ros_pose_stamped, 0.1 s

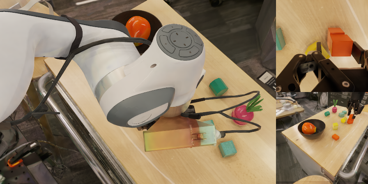R 489 -107 61, 0 0 -100, -85 52 0, 56. Camera 282 -273 726, 30 37 -88, 78 -62 0
pose: {position: {x: 0.4886, y: -0.1068, z: 0.0605}, orientation: {x: -0.488, y: 0.873, z: -0.002, w: 0.001}}
gripper: {position: 0.0558}

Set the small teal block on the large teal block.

pose: {position: {x: 0.4969, y: -0.1195, z: 0.1136}, orientation: {x: -0.497, y: 0.868, z: 0.002, w: -0.001}}
gripper: {position: 0.0560}
